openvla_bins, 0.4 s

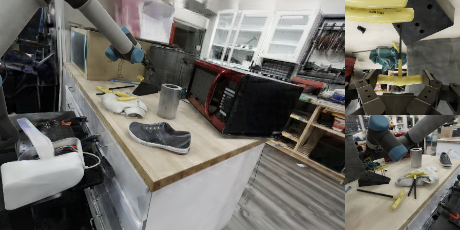R -142 -304 1118, 50 56 67, -53 -41 74, 76. Camera 325, 19 -91 -37

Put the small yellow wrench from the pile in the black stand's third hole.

118 122 130 135 131 116 106
